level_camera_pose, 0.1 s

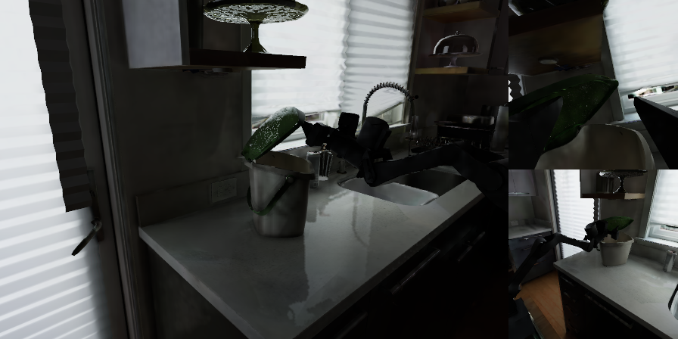R 166 126 894, -61 -38 70, 68 20 70, 85. Camera 461, 0 28 96, 100 0 0
R542532474439462570568520570085

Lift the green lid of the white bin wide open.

R542531474440461570569520570085
